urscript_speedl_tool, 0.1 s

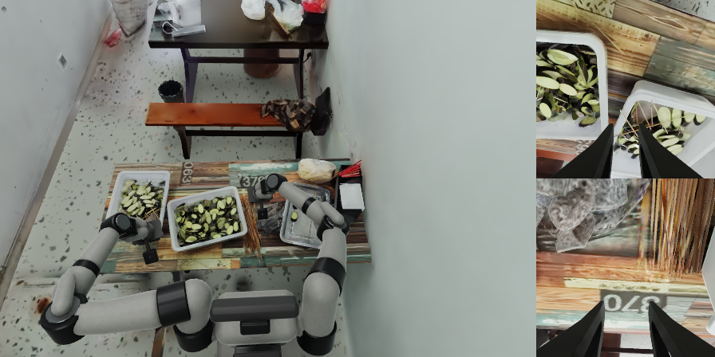R -26 1199 608, -4 96 26, -99 -1 -13, 35. L -413 1083 386, -5 98 18, -95 0 -31, 20. Camera 1310, 1 86 51, 100 -1 0

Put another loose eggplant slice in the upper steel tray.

speedl(in_tool([-0.053, 0.264, -0.007, -0.06, -0.21, -0.52]), a=5) # right
rq_move(157) # right
speedl(in_tool([0.000, 0.000, 0.000, 0.00, 0.00, 0.00]), a=5) # left
rq_move(200) # left
